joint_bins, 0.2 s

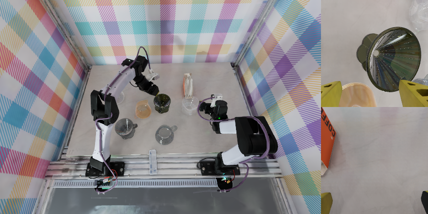R joints 1 90 20 42 2 5, 377 -305 54, 88 -3 -47, -6 -100 -4, 93. L joints -23 130 124 -74 27 13, 412 52 124, -4 -47 -88, -61 -69 39, 59. Camera -108 1 854, 50 1 -87, -1 -100 -1

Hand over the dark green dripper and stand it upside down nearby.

128 128 128 128 128 128 255 124 131 120 140 128 128 160
